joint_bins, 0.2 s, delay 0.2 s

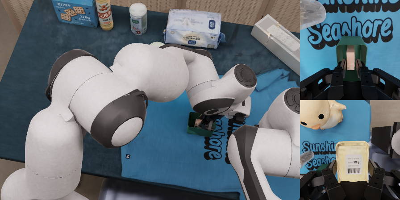R joints 4 -54 -3 -172 -2 118 49, 258 -240 242, 0 0 -100, -100 0 0, 61. L joints -18 24 -25 -124 27 134 -17, 400 -92 81, 0 21 -98, -100 1 0, 22. Camera -115 0 1237, 43 8 -90, 17 -98 0

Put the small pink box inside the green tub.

128 128 128 128 128 128 128 64 134 111 127 116 115 127 129 67
